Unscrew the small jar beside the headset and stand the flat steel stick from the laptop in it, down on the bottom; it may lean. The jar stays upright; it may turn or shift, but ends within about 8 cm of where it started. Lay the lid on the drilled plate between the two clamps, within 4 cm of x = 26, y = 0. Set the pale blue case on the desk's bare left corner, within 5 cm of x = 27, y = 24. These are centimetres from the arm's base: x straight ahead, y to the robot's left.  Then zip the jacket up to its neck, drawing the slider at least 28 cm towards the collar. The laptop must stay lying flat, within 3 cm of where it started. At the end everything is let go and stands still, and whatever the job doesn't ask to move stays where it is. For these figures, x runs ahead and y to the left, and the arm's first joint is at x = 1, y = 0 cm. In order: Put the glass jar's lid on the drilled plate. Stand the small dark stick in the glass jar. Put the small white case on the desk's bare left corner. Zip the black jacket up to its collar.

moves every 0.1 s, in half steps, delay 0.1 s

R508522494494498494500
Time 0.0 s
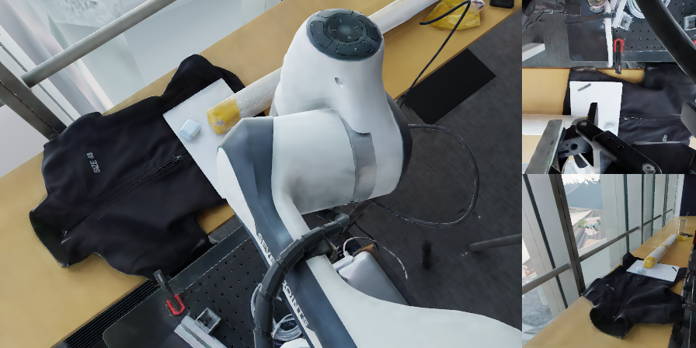C572 R508671308489599496424489436088e544588195

R516546488488498486500
R532588478477494472495
R544620472468492461495
R554644466462490453492
R557658465458490447500
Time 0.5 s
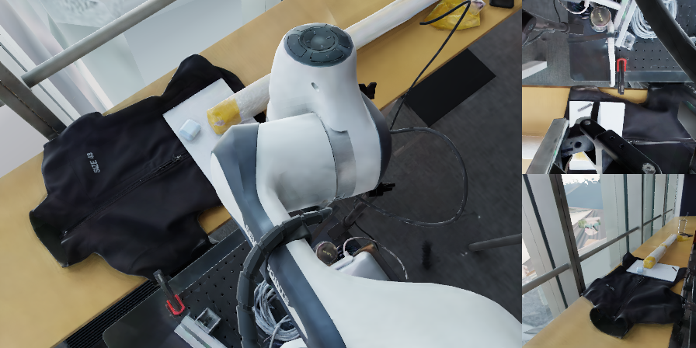C572 R512683303501599485425491435083e541586201

R558664468456488445494
R559668470457488443500
R559668472457488443493
R558670474457488443500
R552652480461488448495
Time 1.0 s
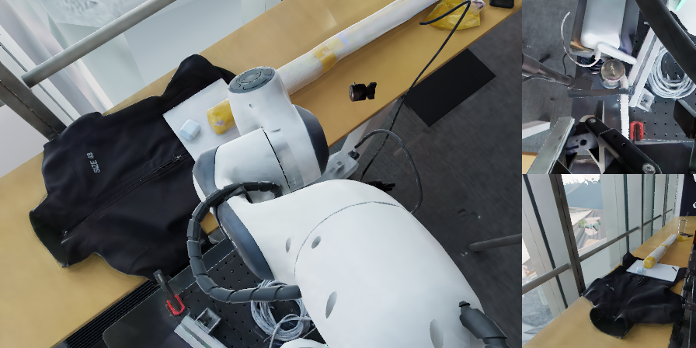C572 R523716293535584458428496431073e524582231

R547634491466490454500
R532596504475492465500
R523566513483494474500
R512536521493496483500
R506514523499496489500
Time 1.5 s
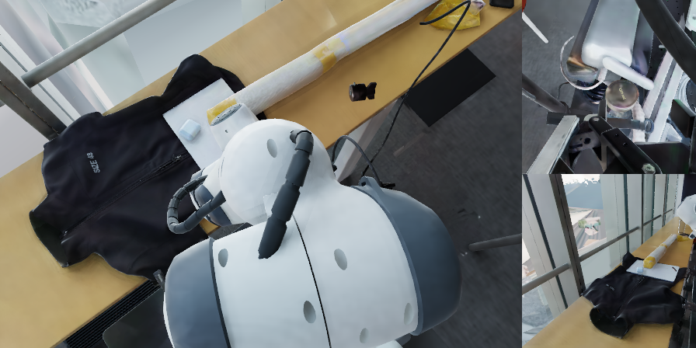C572 R529734288552567447430498429071e509588257

R502500520502498494500
R499494516
R500492515
R500494513
R501494509
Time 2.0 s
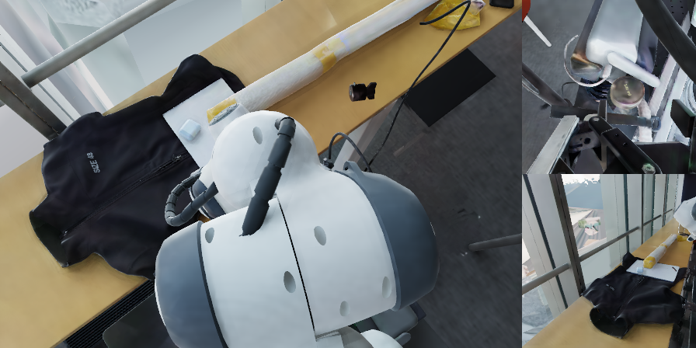C572 R530735290554566447430499428071e507590260

R501494504
R500496500
R501496498
hold
hold
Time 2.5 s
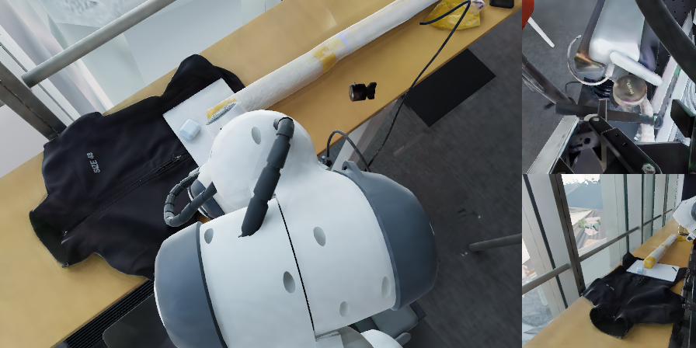C572 R530735291555566448431500428071e507590260

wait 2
R517516486
R531532474
R545548462
R552560453
R547558456
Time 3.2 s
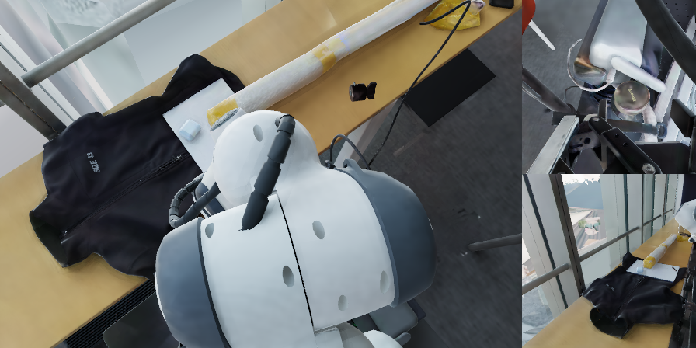C572 R534738288556564447431500427071e507591262

R538550464
R524536476
R513524485
R507516492
R506512495
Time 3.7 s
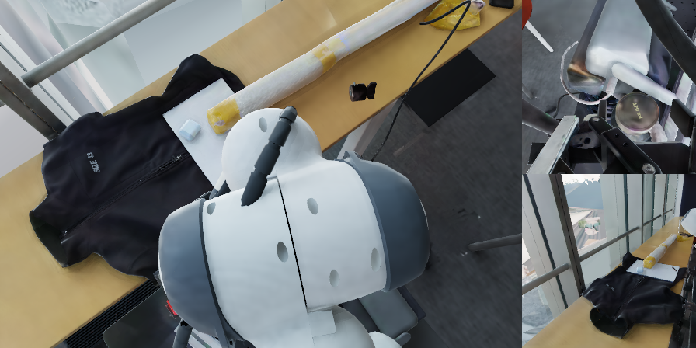C572 R538743283556564447431500428071e507593265

R506512495
R506512495
R506510494
R504506495
R503502497
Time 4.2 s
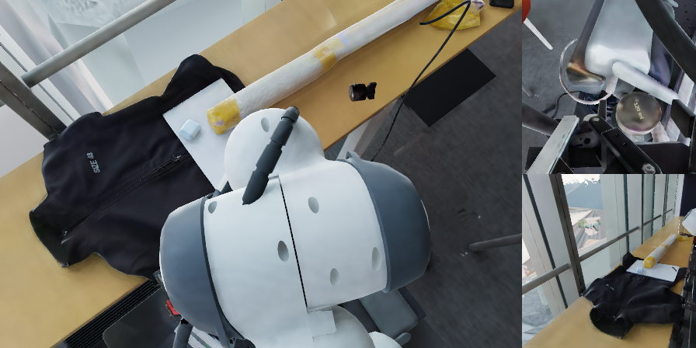C572 R539744283555565447431500428071e507593265

hold
hold
hold
hold
R499500502500500500460
R499502502500500500460
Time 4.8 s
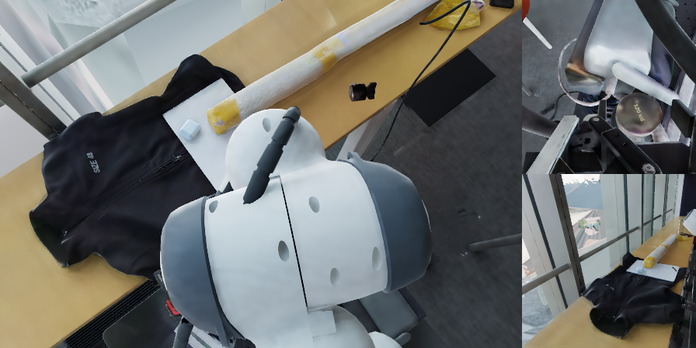C572 R539745283555565447431500428068e507593265

R499502502500500500460
R499502502500500500460
R500502500500500500460
R500502500500500500460
R500488513500508500460
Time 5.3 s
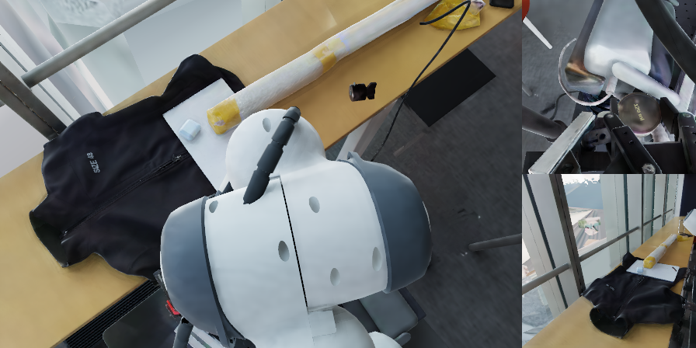C572 R539745283555565448431500428049e507593265

R501476525500516500490
R495474542500534500490
R488474553498548499490
R474482559496558501490
R462494562493560502490
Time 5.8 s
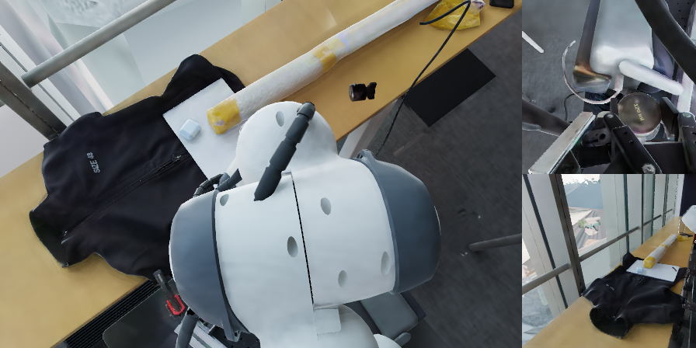C572 R539742288546567442421502439049e509593266

R456508554491556501490
R455516545491550501490
R461520532491536501490
R464520520491526501490
R466522515494518500490
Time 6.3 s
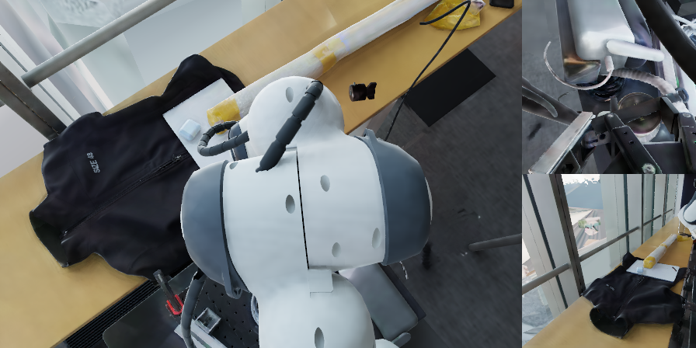C572 R535742297526567430406502466049e509598274

R467530513495514503490
R469530511495510503490
R470530510497508503490
R470528510497506503490
R472528508499506504490
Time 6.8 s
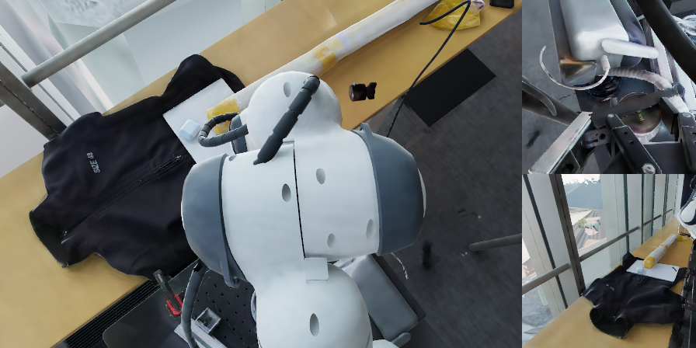C572 R535743297524565428405503470049e509600275

R472528508498506506490
R472528508498504506490
R472528508498504506490
R472528508498504506490
R472530508498486506490
R474530509496470505490
R476530509496448505490
R479530508499434504490
R485522500497426501490
R485514495497424503490
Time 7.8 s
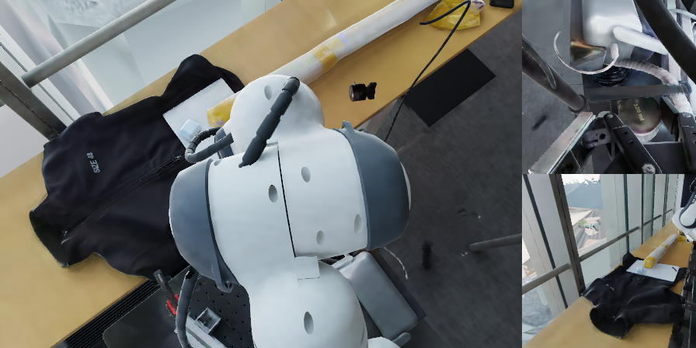C572 R534745299540565435414502449049e506600275

R485514495499424504490
R485516493498424506490
R485516493498424506490
R483516493498424508490
R481516492498426508490
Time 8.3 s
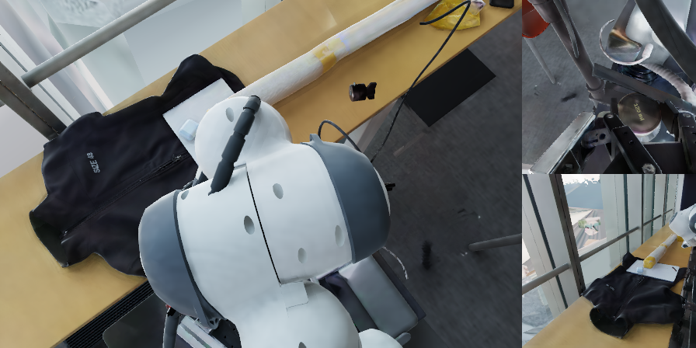C572 R535744301569563463451502413049e501597268

R480516490498426508490
R480516490498426508490
R479514487498428508490
R479514485498428508490
R478514485498430508490
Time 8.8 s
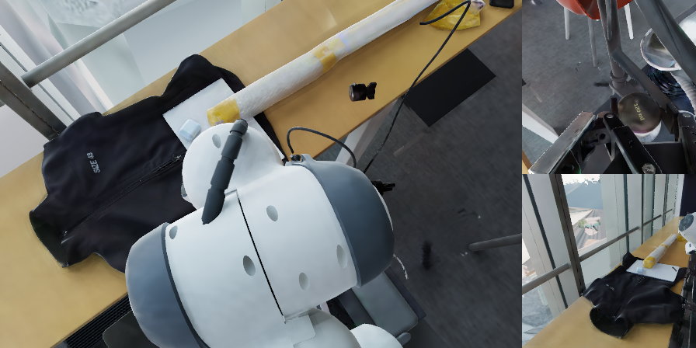C572 R535745302578562495493501400049e500593262

R478514485498430508490
R478514483498430508490
R478514483496430507490
R478514483495430509490
R479514481495442509490
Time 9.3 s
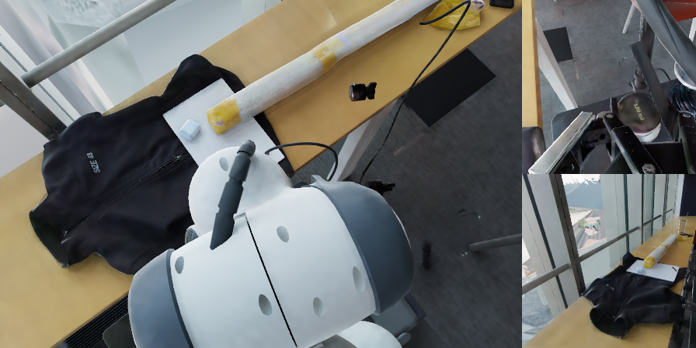C572 R535745303570562535544501410049e503589257

R479514479494452506490
R479508479494470506490
R481502480494484505490
R483482480494492505490
R486464485497496503490
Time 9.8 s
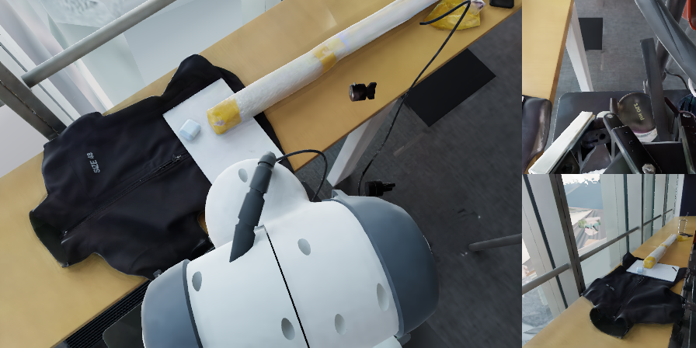C572 R534745302561564547561500420049e507587252

R483440488497498503490
R480418490499504502490
R454410473499520502490
R428410457500532500490
R403434443500534500490
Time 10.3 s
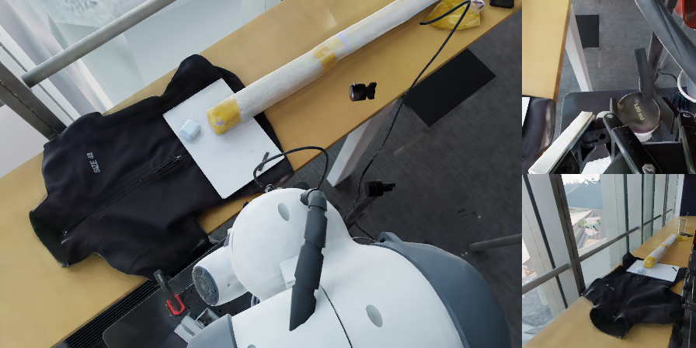C572 R530737300562566542556501417049e514583243

R392460435499530497490
R412480446499522496490
R434490463498516493490
R462494482498510493490
R481496492498508493490
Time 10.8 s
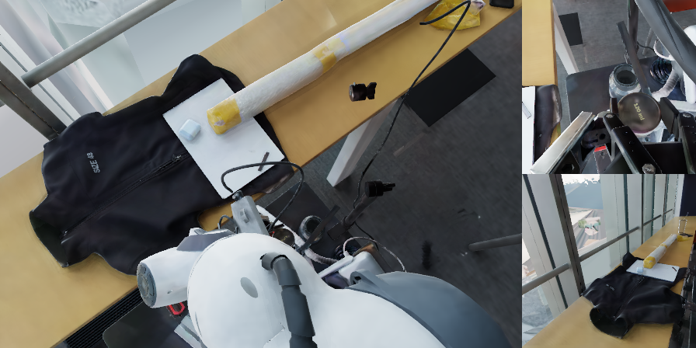C572 R514731290567567532542502409049e515581234

R492496498498506493490
R494496498498504493490
R494494498498504493490
R494494498498502493490
R494496498498502493490
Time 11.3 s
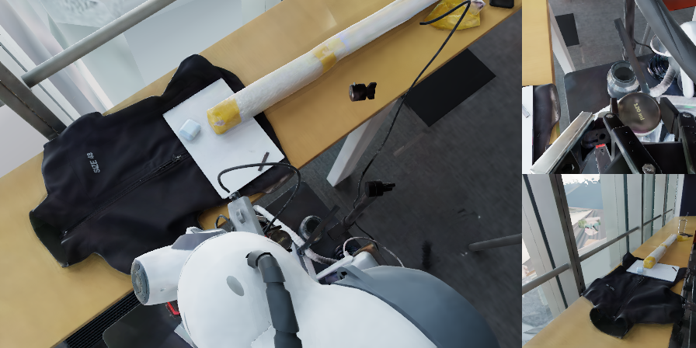C572 R513731290568567530539502408049e514581235

R494498500
hold
hold
hold
hold
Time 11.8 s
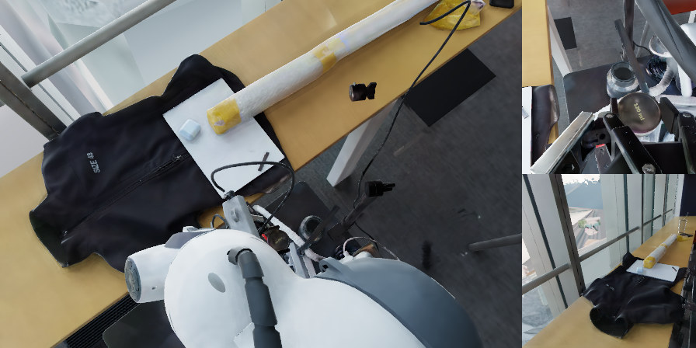C572 R512731290570565530539500408049e511581236

hold
hold
R490502493501512503490
R479506485501526503490
R459514477502546501490
R444522472501562498490
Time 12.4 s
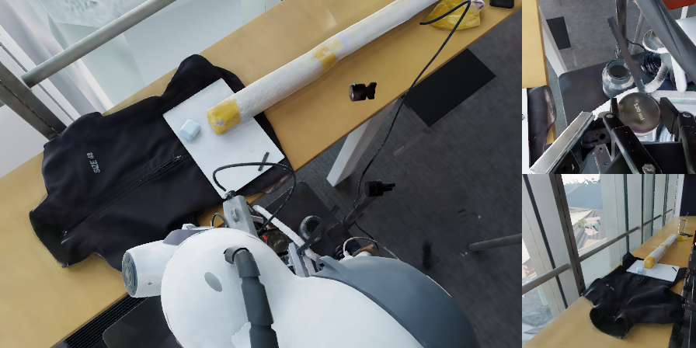C572 R511731288571566523532500405049e510582237

R432530471501572496490
R427536471504580495490
R427540471504582493490
R429540472504584493490
R434542476504584493490
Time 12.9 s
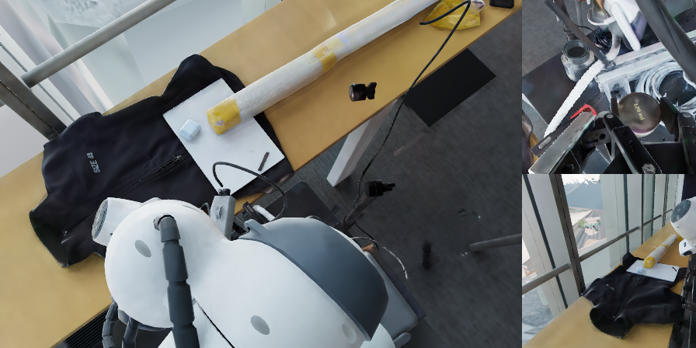C572 R496735278572567484480497402049e496587246

R439542479505584491490
R454560488505564491490
R466578494504542493490
R484584499504522493490
R489586503504512493490
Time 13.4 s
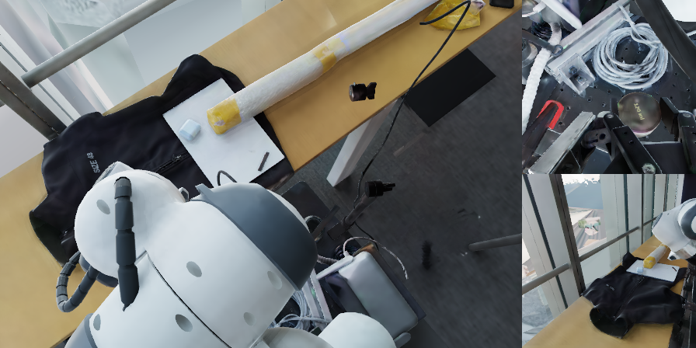C572 R487743273563566460448497414049e486595254

R496574507506508495490
R500562513506508495490
R502550513507508498490
R504540516507506498490
R504528514506506500490
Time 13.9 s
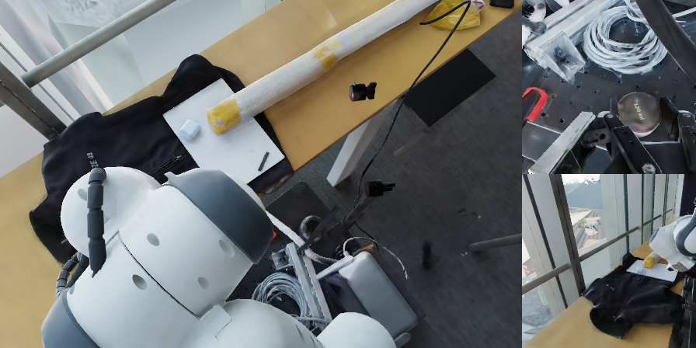C572 R485754272564564458447498415049e478602259

R504520514506506500490
R504514514506506500490
R504510514506506500490
R505510512506506500490
R505510512506506500490
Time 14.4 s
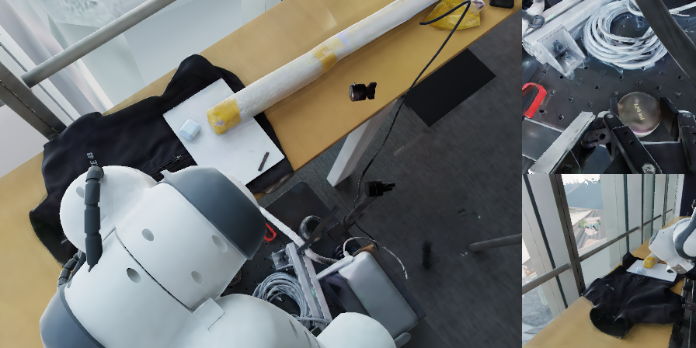C572 R485755273564564458446498416049e477604260

R505508510506506500490
R506506508
R505504506
R505504506
R505504506
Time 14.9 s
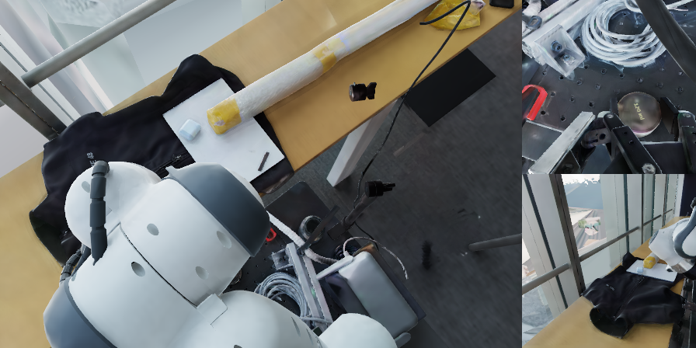C572 R485756273563565457443500417049e478604261

R505504506
R505504506502498501520
R505502506502498501520
R505502506502498501520
R505502504500498500512
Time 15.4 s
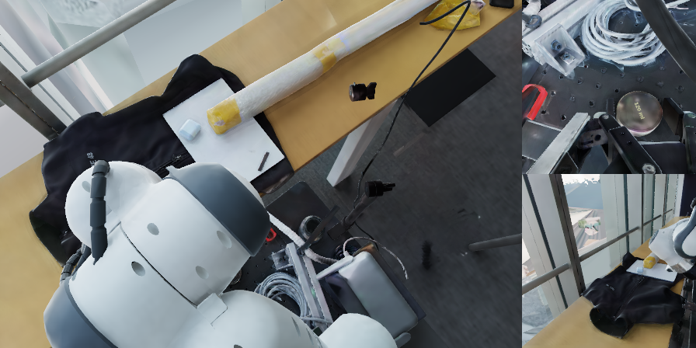C572 R485757274562565457443500418065e478604262

R501478511
R496454520
R502424549512512502500
R511396574522530505500
R523392601533546508491
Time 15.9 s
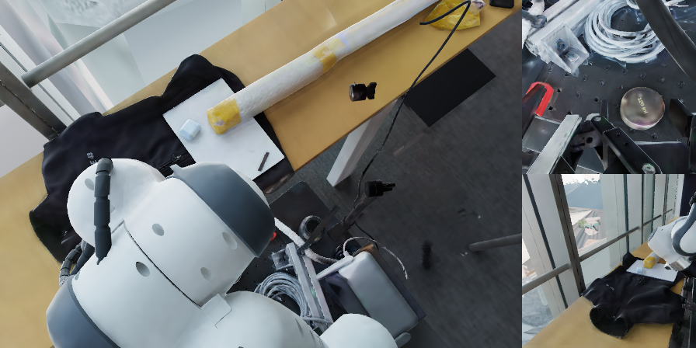C572 R484753279559568457439503421068e482601261

R534396613538558512491
R538426606540564512489
R536456595541566515500
R527486584543566515493
R520504577543566515500
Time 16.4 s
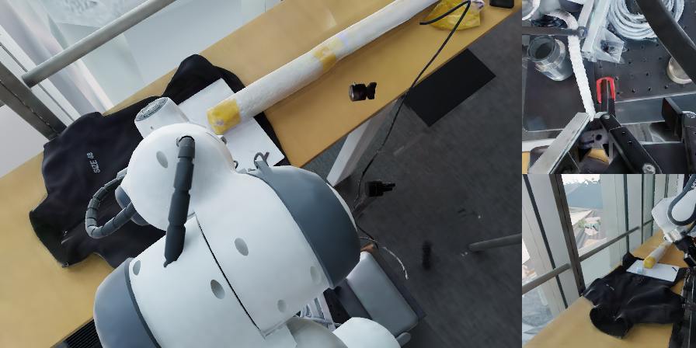C572 R490741301540582459416515448054e495593259

R518512577543566515493
R517514581543566515500
R518514583543566517493
R520514586541566517500
R522520586541566517494
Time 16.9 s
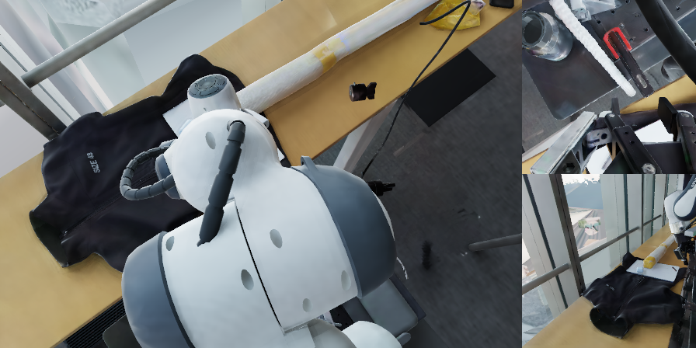C572 R495745320517595473402515492045e500592261

R522526591541566515500
R526540594536556511500
R527550596531548509500
R520550577521536506500
R509546566515526505500
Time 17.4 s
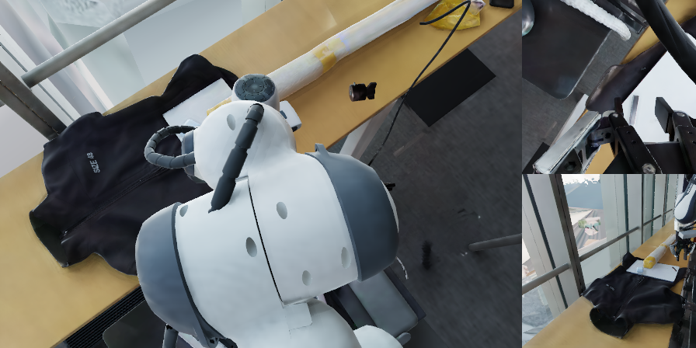C572 R501751339502600496406503534040e501596267

R499530544507514504500
R492518527503506503500
R489506515
R487500509
R487498507
